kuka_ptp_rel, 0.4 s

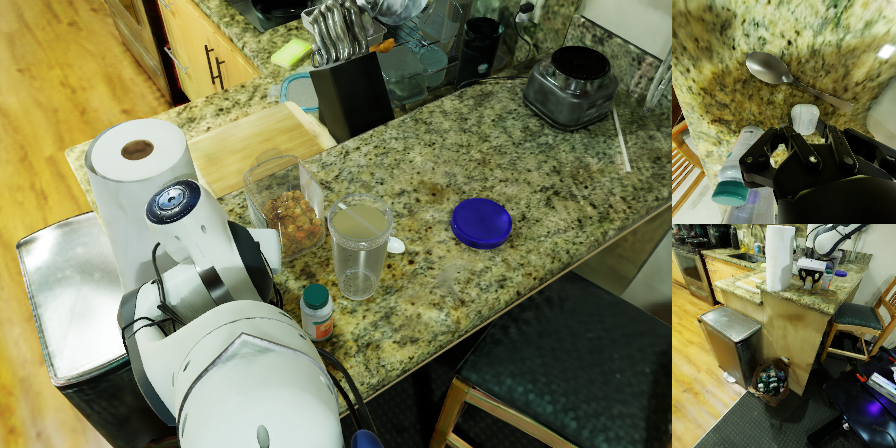R joints 4 20 10 -107 -20 132 70, 652 113 17, 18 -17 -97, 70 71 0, 45. Camera 155 9 824, 64 -4 -77, -7 -100 -1

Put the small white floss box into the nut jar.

PTP_REL {A1 0.05, A2 -1.04, A3 0.03, A4 0.57, A5 0.70, A6 -1.58, A7 -0.72}
GRIP(21.8)
